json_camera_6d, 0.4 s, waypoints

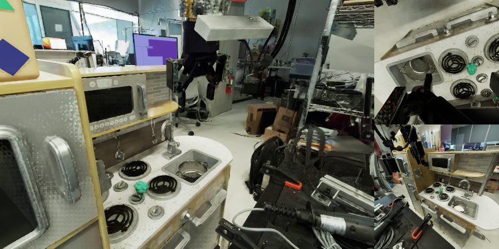R 22 -53 434, -3 85 53, -85 26 -46, 72. Camera 549, 3 -93 -36
{"arm": {"position": [0.022, -0.053, 0.434], "rotation": [0.532, 0.465, -0.708, -0.846, 0.263, -0.463], "gripper": 0.072}}

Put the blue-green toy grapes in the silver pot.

{"arm": {"position": [-0.047, 0.030, 0.508], "rotation": [0.492, 0.533, -0.689, -0.867, 0.230, -0.441], "gripper": 0.071}}
